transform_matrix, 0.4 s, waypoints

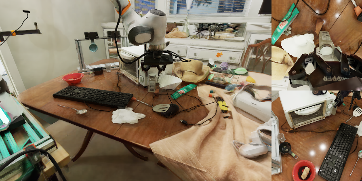R 673 -194 108, 26 23 -94, -66 75 0, 64. Camera 11 -654 417, 66 60 -46, 66 -75 -3
matrix: -0.703 -0.660 0.265 0.673 -0.619 0.751 0.231 -0.194 -0.351 -0.002 -0.936 0.108; gripper: 0.064

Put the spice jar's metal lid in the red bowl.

matrix: -0.704 -0.661 0.259 0.671 -0.619 0.750 0.233 -0.192 -0.349 0.004 -0.937 0.107
